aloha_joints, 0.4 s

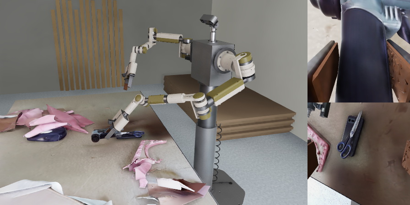R joints 1 35 -110 -89 -54 -125, 542 -225 288, 34 49 -80, 11 -87 -48, 81. L joints 21 83 -56 -36 50 -62, 770 127 105, 66 -8 -74, -12 -99 1, 40. Camera 1032 1673 881, -32 -88 -34, -94 34 0
[0.373, 1.448, -0.972, -0.635, 0.869, -1.084, 0.48, 0.018, 0.618, -1.925, -1.559, -0.939, -2.190, 0.96]

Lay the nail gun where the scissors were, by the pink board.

[0.423, 1.520, -0.684, -0.683, 0.699, -0.985, 0.00, 0.018, 0.618, -1.925, -1.559, -0.939, -2.190, 0.98]
